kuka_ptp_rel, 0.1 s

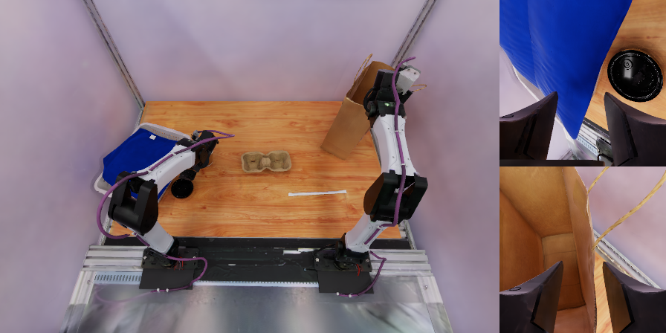R joints -8 100 99 -28 31 20, 477 -452 301, 67 -62 -41, -70 -71 -6, 51. L joints -23 93 65 -55 -45 -3, 295 309 126, 36 61 -71, -14 -71 -69, 56. Camera -172 12 954, 51 1 -86, 1 -100 -1

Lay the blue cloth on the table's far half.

R: PTP_REL {A1 0.00, A2 -0.08, A3 -0.58, A4 0.52, A5 0.00, A6 0.00}
R: GRIP(50.3)
L: PTP_REL {A1 0.30, A2 0.05, A3 -0.31, A4 0.68, A5 0.04, A6 0.40}
L: GRIP(54.7)
